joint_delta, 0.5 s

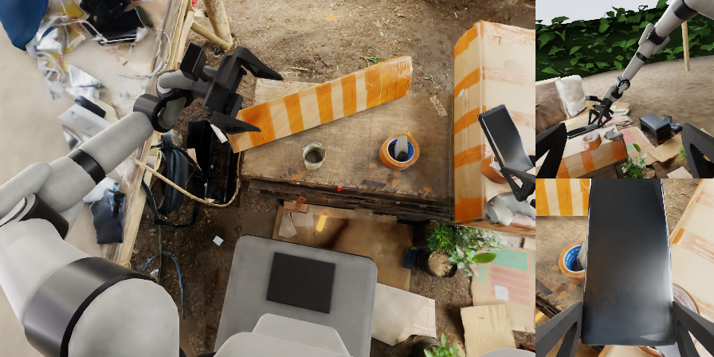R joints -30 77 -58 -74 65 -17 -38, 446 -430 237, 66 47 -58, 55 -84 -6, 69. L joints -36 63 -49 -95 78 -35 -92, 391 119 485, -28 -94 20, -95 24 -19, 89. Camera 162 28 919, 23 14 -96, 19 -98 -10

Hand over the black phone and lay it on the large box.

R505501521552503553505459 L520504529485491518504501
